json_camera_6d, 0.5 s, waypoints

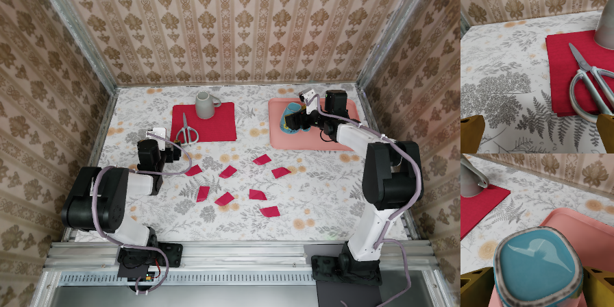R 240 -150 925, -52 -30 80, 81 -47 35, 70. L -258 -41 931, -8 -56 82, 99 1 10, 93. Camera 851, -2 -50 -87
{"right": {"position": [0.240, -0.150, 0.925], "rotation": [-0.271, -0.831, -0.485, 0.812, -0.468, 0.348], "gripper": 0.070}, "left": {"position": [-0.258, -0.041, 0.931], "rotation": [0.064, -0.828, -0.557, 0.995, 0.009, 0.101], "gripper": 0.093}}

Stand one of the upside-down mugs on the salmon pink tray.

{"right": {"position": [0.319, -0.184, 0.885], "rotation": [-0.195, -0.791, -0.580, 0.909, -0.367, 0.194], "gripper": 0.060}, "left": {"position": [-0.258, -0.042, 0.931], "rotation": [0.064, -0.828, -0.558, 0.995, 0.009, 0.101], "gripper": 0.093}}
